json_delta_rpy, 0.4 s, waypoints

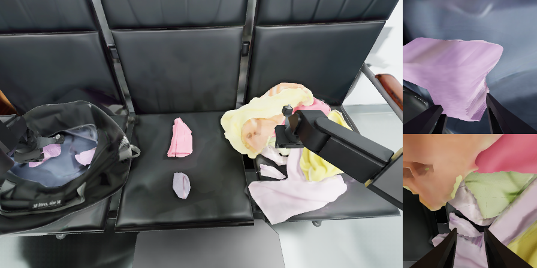R 509 -263 110, 6 2 -100, 0 -100 -2, 35. L 502 644 63, 6 34 -94, -91 -37 -19, 47. Base. Camera 219 24 682, 51 0 -86, 0 -100 0

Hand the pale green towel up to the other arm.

{"right": {"position": {"x": 4.2, "y": -3.3, "z": 3.4}, "grip": 0.36}, "left": {"position": {"x": -0.2, "y": -1.4, "z": -12.3}, "rotation": {"roll": -0.3, "pitch": -0.6, "yaw": 0.0}, "grip": 0.03}}
